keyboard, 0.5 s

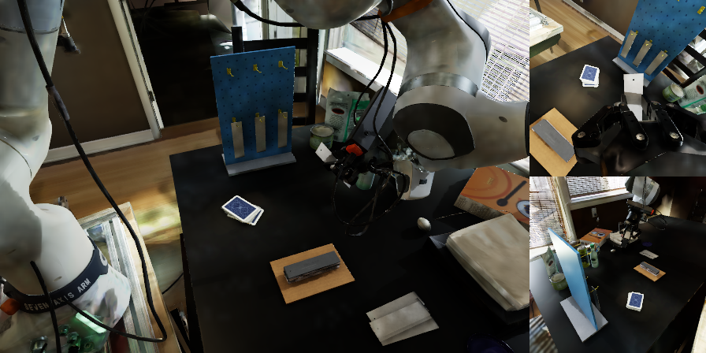R 145 402 522, -54 59 60, 54 -31 78, 31. Camera 626, -2 65 76, 100 2 0

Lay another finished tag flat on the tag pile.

> d19 f26 s52 k4 q6 l8 x31
